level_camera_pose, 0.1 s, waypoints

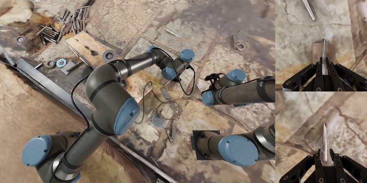R 518 847 270, 0 100 0, 95 0 30, 38. L 259 824 384, 0 100 0, 68 0 -74, 15. Camera 873, 0 94 33, 100 0 0
R630712317500600500595500530038 L565706346500600500568500426015

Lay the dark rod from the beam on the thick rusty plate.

R630713317500600500595500530038 L565707346500600500568500426000
